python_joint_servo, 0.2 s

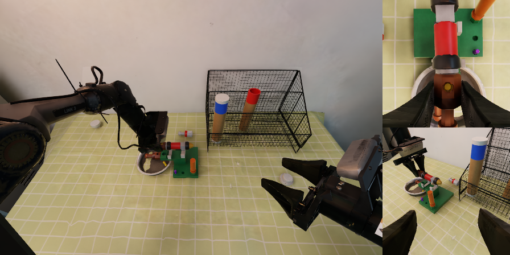R joints 34 28 -18 6 14 -6, 179 -149 241, 71 59 -37, 63 -78 -4, 69. L joints -13 110 -79 -26 63 91, 357 144 107, -1 -35 -94, -100 2 1, 27. Camera 20 22 548, 69 2 -73, 1 -100 -2
right.servo_j([0.592, 0.486, -0.312, 0.110, 0.240, -0.103])
right.gripper.move(0.069)
left.servo_j([-0.227, 1.916, -1.386, -0.458, 1.103, 1.597])
left.gripper.move(0.027)

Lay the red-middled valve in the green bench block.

right.servo_j([0.596, 0.491, -0.298, 0.079, 0.211, -0.078])
right.gripper.move(0.070)
left.servo_j([-0.226, 1.919, -1.383, -0.454, 1.108, 1.597])
left.gripper.move(0.000)
